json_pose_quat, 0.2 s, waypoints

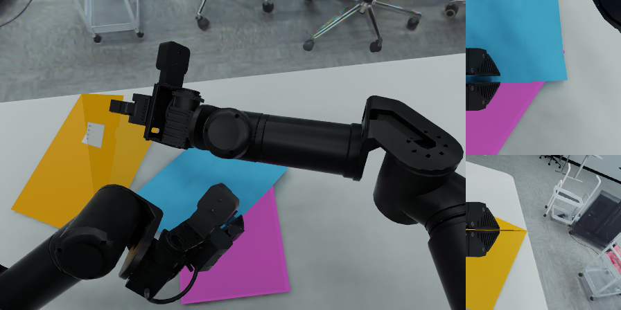R 580 217 118, 50 65 -57, 11 -71 -70, 1. L 322 -6 69, 40 -40 -83, -78 -63 -7, 8. Camera 165 12 770, 39 -4 -92, -11 -99 0
{"right": {"position": [0.580, 0.217, 0.118], "rotation": [0.380, -0.886, 0.049, -0.262], "gripper": 0.001}, "left": {"position": [0.322, -0.006, 0.069], "rotation": [0.095, 0.859, -0.421, 0.277], "gripper": 0.008}}

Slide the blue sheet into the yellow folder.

{"right": {"position": [0.581, 0.215, 0.111], "rotation": [0.364, -0.892, 0.042, -0.266], "gripper": 0.000}, "left": {"position": [0.322, -0.005, 0.070], "rotation": [0.091, 0.857, -0.423, 0.279], "gripper": 0.000}}
